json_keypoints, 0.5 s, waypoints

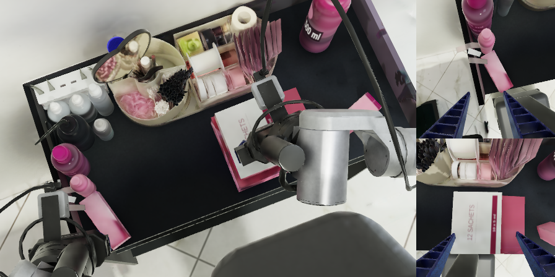R 334 -152 139, 43 3 -90, 6 -100 0, 98. L 281 227 125, 40 -8 -91, -19 -98 0, 55. Camera 142 40 1140, 21 -8 -97, -36 -93 0
{"right": {"points": [282.5, -155.3, 247.0, 330.5, -93.3, 138.7, 338.0, -211.0, 138.8]}, "left": {"points": [232.6, 236.5, 234.8, 273.6, 190.2, 125.3, 288.1, 264.1, 125.4]}}

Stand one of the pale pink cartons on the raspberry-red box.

{"right": {"points": [288.4, -291.5, 267.4, 313.4, -236.7, 151.4, 333.9, -337.8, 154.0]}, "left": {"points": [243.1, 195.7, 216.6, 284.3, 158.3, 103.9, 280.9, 233.2, 102.7]}}
